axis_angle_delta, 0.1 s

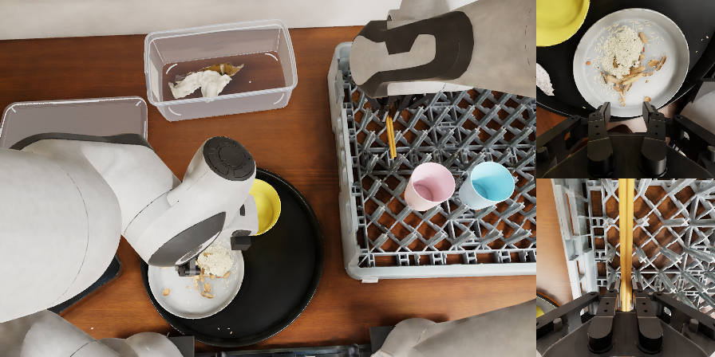R 446 -230 135, -9 0 -100, -2 -100 0, 12. L 201 175 89, -14 34 -93, -99 -8 13, 43. Camera 24 28 889, 37 -2 -93, -5 -100 0

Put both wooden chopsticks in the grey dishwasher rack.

right position: 0.1 -0.1 -3.1; rotation: 0.23 -0.92 0.33 0.2; gripper: 0.0
left position: -0.2 0.6 -2.7; rotation: -0.98 -0.18 -0.11 3.5; gripper: 4.3
